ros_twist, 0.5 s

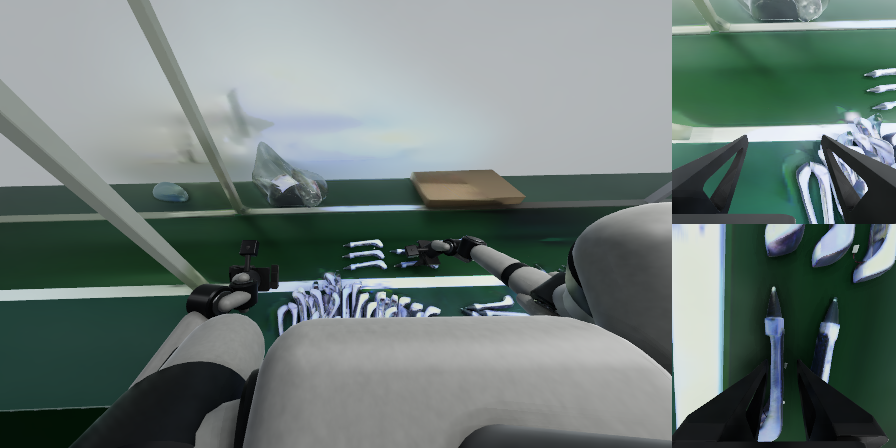R 510 -276 18, 16 34 -93, 97 12 21, 34. L 381 293 165, 70 1 -71, 1 -100 -1, 89. Base. Camera 65 58 701, 70 0 -71, -1 -100 -1

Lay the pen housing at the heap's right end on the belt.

right_twist: {linear: {x: 0.005, y: 0.003, z: 0.004}, angular: {x: 0.00, y: -0.01, z: 0.01}}
right_gripper: {position: 0.036}
left_twist: {linear: {x: 0.000, y: 0.000, z: 0.000}, angular: {x: 0.00, y: 0.00, z: 0.00}}
left_gripper: {position: 0.089}
cmd_vel: {linear: {x: 0.000, y: 0.000}, angular: {z: 0.000}}
